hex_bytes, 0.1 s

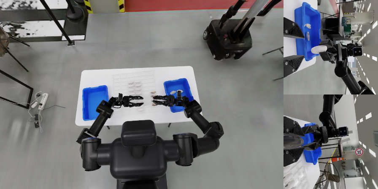R 99 1095 387, -99 7 10, 11 13 99, 22. L 2 1124 387, 99 13 7, 7 0 -100, 37. Camera 1328, 0 93 37, 100 0 0

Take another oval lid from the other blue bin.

81F7DE87186586B7CCE3780582485280488B800A41
